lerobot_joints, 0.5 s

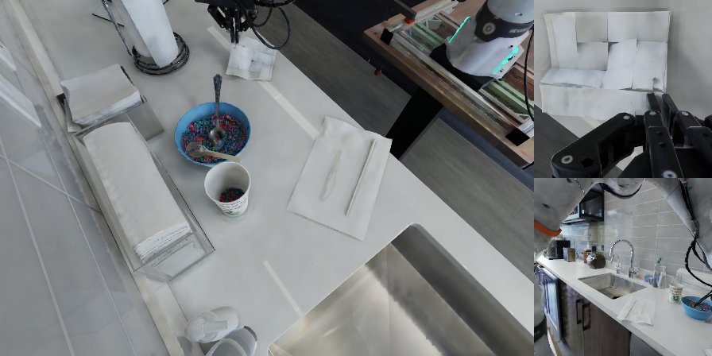R joints -24 38 -15 -101 13 140 87, 533 -406 243, 2 -3 -100, 73 -68 3, 9. Camera 837 218 739, -24 -37 -90, -83 55 0
{"j1.pos": -23.7, "j2.pos": 37.7, "j3.pos": -14.6, "j4.pos": -101.1, "j5.pos": 13.4, "j6.pos": 139.8, "j7.pos": 87.0, "grip.pos": 10}

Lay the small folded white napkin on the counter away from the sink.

{"j1.pos": -29.9, "j2.pos": 49.5, "j3.pos": -13.6, "j4.pos": -84.7, "j5.pos": 14.7, "j6.pos": 133.5, "j7.pos": 83.0, "grip.pos": 0}
